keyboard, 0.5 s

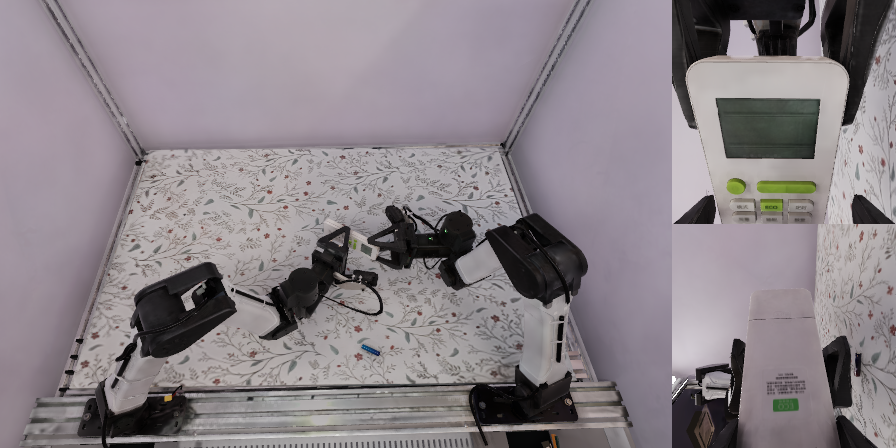R 88 754 436, -100 -1 -4, -1 100 0, 54. L 24 758 454, 50 1 87, -1 100 -1, 79. Camera 889, 1 83 55, 100 -1 0

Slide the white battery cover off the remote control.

R> a1 f10 s4 i5 l2 x41 L> a30 f11 s52 k5 e1 l4
